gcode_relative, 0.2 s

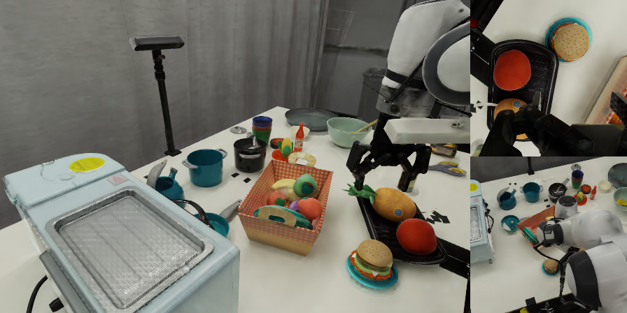R 436 -23 163, -2 4 -100, 77 64 1, 88. Camera 362 545 502, 56 -68 -47, -77 -64 1

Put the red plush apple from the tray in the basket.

G91 G1 X-24.9 Y-15.0 Z-0.2 A-0.6 B0.5 C-4.0 S88.1
